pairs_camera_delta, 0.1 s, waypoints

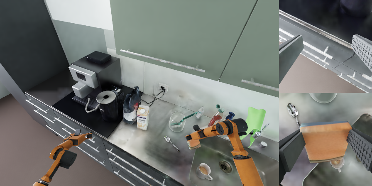R 329 272 828, 0 40 92, 96 -26 11, 59. L -373 276 920, 2 2 100, 100 -2 -2, 73. Base. Camera 1098, 0 -75 -66

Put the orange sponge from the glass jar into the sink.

R: position x=+24 y=+36 z=-4 rotation rx=-3.7 ry=-2.2 rz=-4.2 grip=-11 | L: position x=+0 y=+0 z=+0 | base forward=+0 left=+0 turn_left=+0.1
